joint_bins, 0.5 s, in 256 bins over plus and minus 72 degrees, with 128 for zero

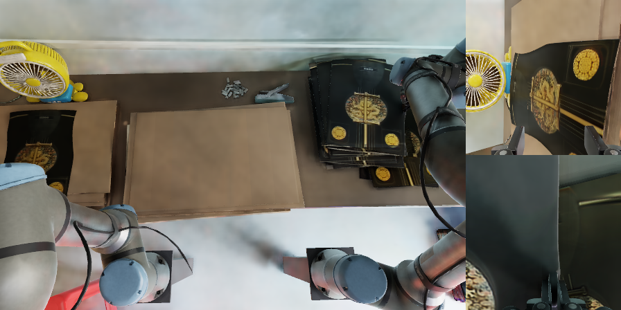R joints -108 -118 -89 -65 91 -7, 572 -633 94, 0 1 -100, -19 -98 0, 9. L joints 19 -90 -130 -75 37 208, 221 723 147, 83 -1 -55, -55 -6 -83, 60. Camera 66 16 1002, 34 0 -94, -2 -100 -1

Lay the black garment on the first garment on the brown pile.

130 142 129 113 128 130 0 109 122 156 75 145 129 255
